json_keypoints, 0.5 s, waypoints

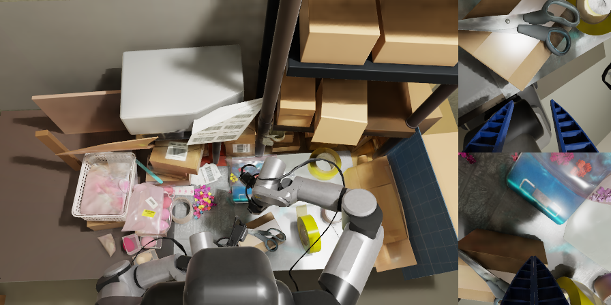R 359 -157 121, 0 0 -100, 61 -79 0, 0. L 172 -88 123, 3 -47 -88, -35 -83 43, 50. Camera 47 -25 1369, 39 -2 -92, -4 -100 0
{"right": {"points": [358.2, -156.8, 240.9, 352.4, -148.8, 120.9, 364.7, -164.6, 120.9]}, "left": {"points": [167.7, -32.4, 229.5, 159.6, -117.3, 138.2, 183.7, -59.2, 108.5]}}

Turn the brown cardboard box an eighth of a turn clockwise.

{"right": {"points": [360.0, -155.9, 207.7, 354.2, -147.8, 87.7, 366.4, -163.7, 87.7]}, "left": {"points": [177.9, -34.3, 185.7, 169.9, -118.8, 94.3, 194.4, -62.0, 65.2]}}
